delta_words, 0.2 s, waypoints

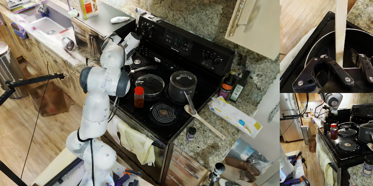R -206 1009 1117, -53 85 4, 13 4 99, 53. Camera 1167, 0 74 67, 100 0 0

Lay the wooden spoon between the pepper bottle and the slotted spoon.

R left 1 down 23 away 4 tipaway 2 cw 1 tipleft 2 open 1
